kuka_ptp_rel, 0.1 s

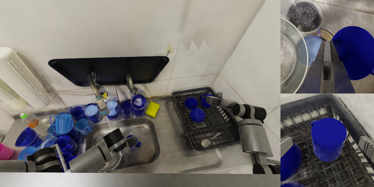R joints 125 -74 -83 -61 9 47 -1, 620 -513 262, 76 -18 -63, -23 -97 0, 78. L joints -105 -108 -42 57 27 -67 102, 376 100 113, 47 9 -88, 33 -94 8, 0. Torso joints 152. Base. Camera 81 -2 923, 66 0 -75, 1 -100 0

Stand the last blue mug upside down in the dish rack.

L: PTP_REL {A1 -0.21, A2 -0.59, A3 -0.47, A4 -2.51, A5 0.67, A6 1.72, A7 -0.79}
L: GRIP(30.0)
